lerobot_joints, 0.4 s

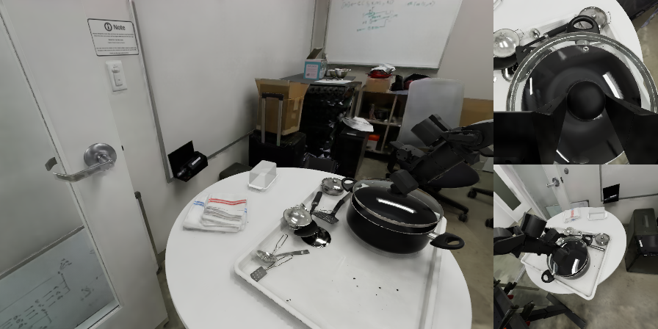R joints -16 134 95 -21 0 0, 528 -153 185, 48 -14 -87, -28 -96 0, 41. Camera 438 609 588, 61 -64 -47, -72 -69 0
{"j1.pos": -16.2, "j2.pos": 134.0, "j3.pos": 94.8, "j4.pos": -21.0, "j5.pos": -0.2, "j6.pos": 0.3, "grip.pos": 48}

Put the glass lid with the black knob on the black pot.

{"j1.pos": -16.1, "j2.pos": 134.7, "j3.pos": 94.2, "j4.pos": -19.5, "j5.pos": 0.4, "j6.pos": 0.8, "grip.pos": 35}
